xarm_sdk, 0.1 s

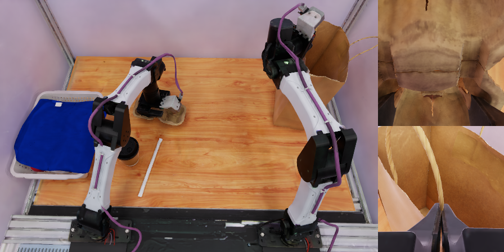R 505 -344 349, 61 -79 -10, -79 -61 3, 3. L 463 194 33, -3 -6 -100, -98 22 1, 61. Camera -162 11 959, 51 2 -86, 2 -100 0
right.set_servo_cartesian([505.2, -344.2, 349.5, 162.5, -84.0, -34.9])
right.set_gripper_position(30)
left.set_servo_cartesian([462.9, 194.3, 33.1, 179.3, -3.8, -102.5])
left.set_gripper_position(608)

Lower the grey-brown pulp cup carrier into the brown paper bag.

right.set_servo_cartesian([500.4, -366.4, 353.2, 163.3, -84.0, -35.8])
right.set_gripper_position(0)
left.set_servo_cartesian([462.2, 194.0, 56.1, 179.4, -3.9, -102.3])
left.set_gripper_position(688)
